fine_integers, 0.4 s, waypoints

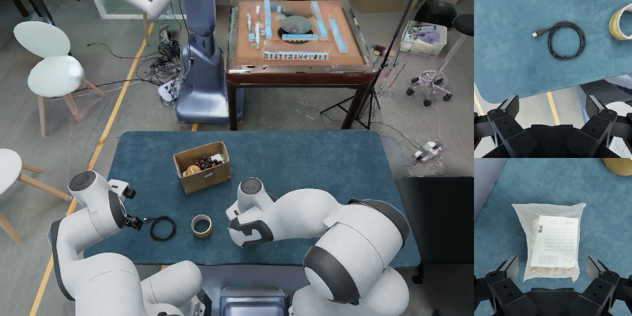R 309 -4 86, 0 1 -100, 82 58 1, 85. L 229 431 249, 0 1 -100, -22 -97 -1, 85. Camera -101 7 1182, 56 4 -83, 3 -100 -2
30909,-411,8560,-14401,-27860,-138,8464,22917,43077,24856,-31145,3539,47,8455

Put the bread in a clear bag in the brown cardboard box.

31011,-284,2518,-14522,-27827,51,8478,22931,43088,24855,-31138,3537,30,8469
